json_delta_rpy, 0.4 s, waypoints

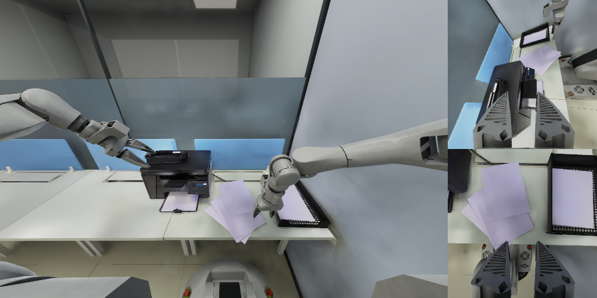R 278 -165 144, 21 0 -98, 2 -100 0, 73. L 393 382 403, 41 -49 -77, -90 -9 -42, 73. Base. Camera -120 25 714, 89 0 -46, 0 -100 0

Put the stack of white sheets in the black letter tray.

{"right": {"position": {"x": 0.1, "y": 0.1, "z": 0.1}}, "left": {"position": {"x": 0.0, "y": 0.1, "z": -0.2}}, "base": {"forward": 20.1, "left": 3.6, "turn_left": -0.1}}
